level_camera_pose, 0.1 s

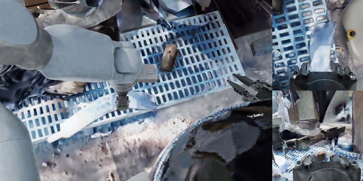R 281 848 331, -73 20 65, 68 11 73, 26. L -46 974 308, -5 100 0, 5 1 -100, 59. Camera 1657, 0 94 33, 100 0 0
R570712333427520565568511573026 L488744327495600500505501400059

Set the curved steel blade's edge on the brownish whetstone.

L489743328495600501505501400040
